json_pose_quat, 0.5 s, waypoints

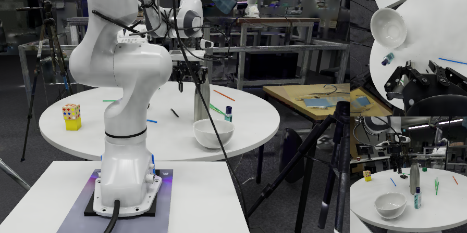R 413 -191 177, 3 -2 -100, 32 95 -1, 64. Camera -728 -139 478, 94 1 -34, 1 -100 0
{"arm": {"position": [0.413, -0.191, 0.177], "rotation": [0.016, 0.162, 0.987, -0.006], "gripper": 0.064}}

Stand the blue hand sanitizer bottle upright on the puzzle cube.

{"arm": {"position": [0.399, -0.351, 0.157], "rotation": [0.001, 0.177, 0.984, -0.003], "gripper": 0.056}}
